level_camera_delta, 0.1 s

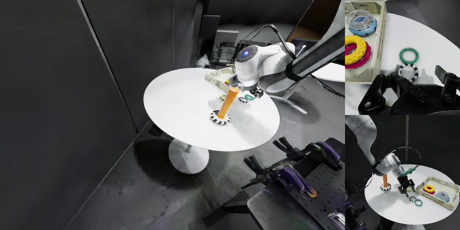R 492 373 543, 61 74 30, 46 -2 -89, 80. Camera 437, 1 72 69, 100 -1 0

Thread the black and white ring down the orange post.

R490511515504495498499
